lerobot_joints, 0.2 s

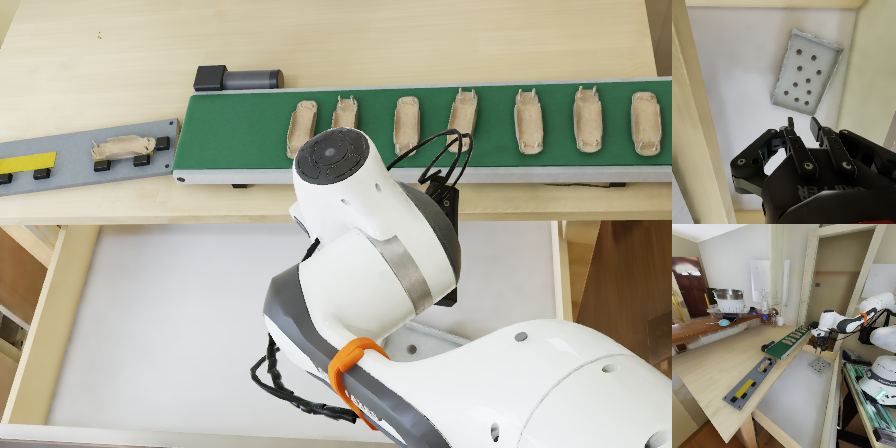R joints -127 56 93 -153 -72 119 -52, 342 -164 -22, -1 -1 -100, -96 27 1, 32. Camera -48 -193 848, 52 6 -85, -17 -97 -17
{"j1.pos": -126.9, "j2.pos": 55.9, "j3.pos": 93.0, "j4.pos": -153.4, "j5.pos": -71.6, "j6.pos": 118.6, "j7.pos": -52.0, "grip.pos": 36}

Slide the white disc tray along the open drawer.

{"j1.pos": -126.8, "j2.pos": 55.8, "j3.pos": 92.9, "j4.pos": -153.4, "j5.pos": -71.8, "j6.pos": 118.6, "j7.pos": -51.2, "grip.pos": 35}
